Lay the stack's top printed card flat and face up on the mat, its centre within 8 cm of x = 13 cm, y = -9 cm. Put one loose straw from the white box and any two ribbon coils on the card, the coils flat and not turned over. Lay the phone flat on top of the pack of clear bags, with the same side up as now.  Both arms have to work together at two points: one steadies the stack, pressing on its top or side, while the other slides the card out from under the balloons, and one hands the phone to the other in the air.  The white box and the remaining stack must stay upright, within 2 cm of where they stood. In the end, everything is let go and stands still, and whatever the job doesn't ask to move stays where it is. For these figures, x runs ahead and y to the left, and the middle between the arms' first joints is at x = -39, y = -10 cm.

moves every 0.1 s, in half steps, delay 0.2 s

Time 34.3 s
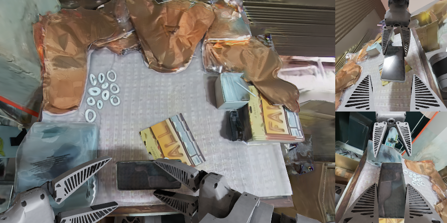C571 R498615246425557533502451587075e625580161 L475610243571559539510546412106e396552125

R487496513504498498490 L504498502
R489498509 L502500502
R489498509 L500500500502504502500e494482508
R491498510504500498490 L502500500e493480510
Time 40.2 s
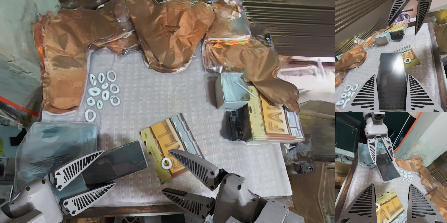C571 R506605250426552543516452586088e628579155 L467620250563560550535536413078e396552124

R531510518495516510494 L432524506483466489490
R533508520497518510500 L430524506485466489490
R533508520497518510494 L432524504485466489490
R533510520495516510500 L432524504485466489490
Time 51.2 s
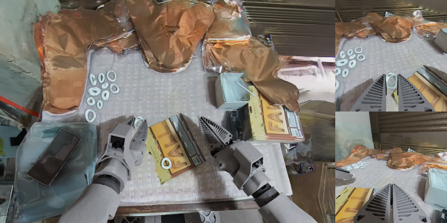C571 R532634288454537581587501549002e594599136 L487640286521568571596498474030e432590155

R455528443500482498499 L520512467500528502490
R457532448500486498499 L522516471500516502490
R459536452500490498499e491500473 L522522473
R462542456500494500499 L526532471
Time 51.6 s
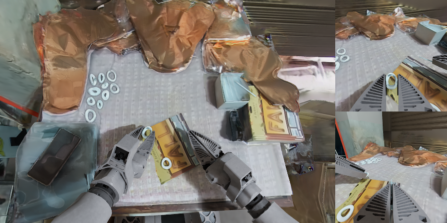C571 R525639279447537577583500556002e596598132 L493642279532568566591498458030e422585154

R464544460 L526534473
R477534477 L515528483
R492522492 L504522492
R496512498 L500518498e492494500
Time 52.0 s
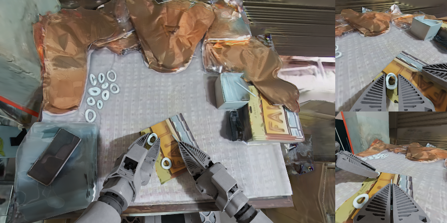C571 R518647272445537575581501559002e594598128 L498647274533568566590498457030e423586151

R494508498 L500514496e492494502
R494502498502498498514 L496506500502500500514
R494496500502498498513 L498504500500500500514
R494490500502498500510 L500502498500500502511
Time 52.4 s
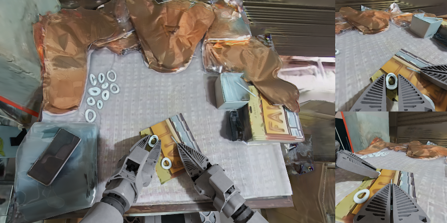C571 R519650271445538575581501559003e593598127 L498649274533568566590498457031e422586151

R494484500 L500494498
R507450482502500498509 L495454480504500498508
R522418465500500498510 L486418463508500494508
R529414450498498500522 L481416445516502493517
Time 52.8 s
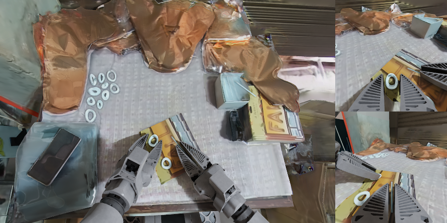C571 R519644271445537575581500559017e595597125 L497644274533566568591499458044e420585147

R531420442498498500518 L478424435521502491514
R529422438498498500526 L480428429521502489521
R527422437498498500519 L482430429521502489516
R512458457498498500510 L495466450510502495509
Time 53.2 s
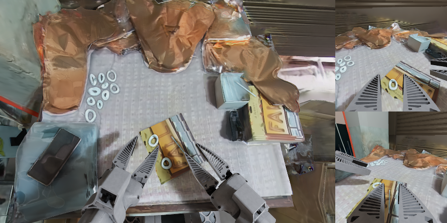C571 R526627264446536576581500558041e601594118 L492627266536555576591499458062e415581134

R495494476 L506504472
R495506490 L502506492
R496504494 L500504496
R496502494 L500504496
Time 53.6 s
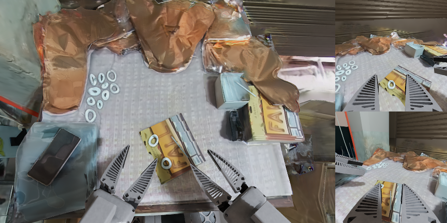C571 R529619258446536576581500559054e605590112 L491620259538548579590498457073e411576121

R494502496 L500502498
R496502496
hold
hold
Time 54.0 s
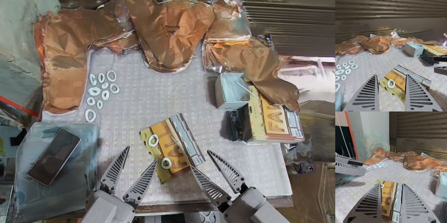C571 R529619258445537575581500559054e605590112 L491620258538548579590499457073e411576121

hold
hold
hold
hold
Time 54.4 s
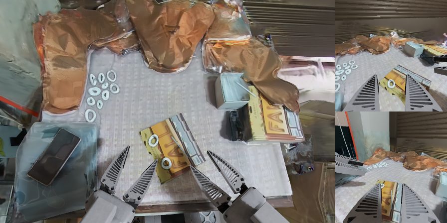C571 R529620258445537575581500559054e605590112 L491620258538548579590499457073e411576121

hold
hold
hold
hold
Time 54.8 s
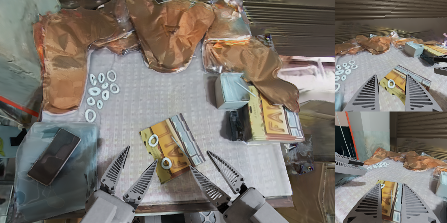C571 R529620258445537575581500559054e605590112 L491620258538548579590499457073e411576121

hold
hold
hold
hold
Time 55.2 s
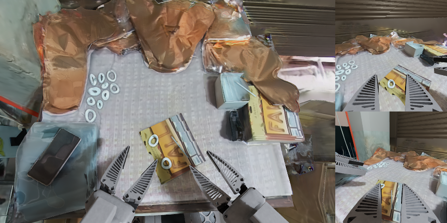C571 R529620257445537575581500559054e605590112 L491620258538548579590499457073e411576121

done
